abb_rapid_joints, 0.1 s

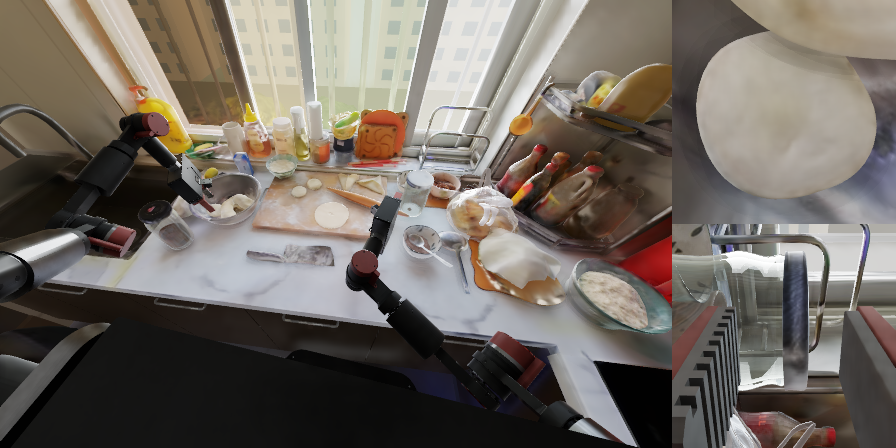R joints 138 -116 -141 -48 -64 70 -7, 632 -57 144, 96 -27 -1, 1 -1 100, 25. L joints -138 -55 111 -61 -50 96 55, 581 575 63, 13 -18 -97, -82 -57 0, 70. Torso joints 520. Base. Head 12 50. Camera 109 13 625, 63 14 -76, 21 -98 -1
T_ROB_R: MoveAbsJ [138.4,-116.3,-140.5,-47.7,-63.9,70.3,-7.1], vmax, fine, tool0;
T_ROB_R: g_MoveTo 24.8;
T_ROB_L: MoveAbsJ [-137.9,-55.4,110.5,-60.8,-50.0,95.7,54.8], vmax, fine, tool0;
T_ROB_L: g_MoveTo 69.9;
Set_torso [520.0];
Set_base [0.0,0.0,0.0];
Set_head [11.9,49.8];

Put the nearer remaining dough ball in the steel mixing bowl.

T_ROB_R: g_MoveTo 24.0;
T_ROB_L: MoveAbsJ [-140.3,-55.2,110.1,-64.3,-50.0,99.2,49.3], vmax, fine, tool0;
T_ROB_L: g_MoveTo 69.3;
Set_head [11.8,49.7];
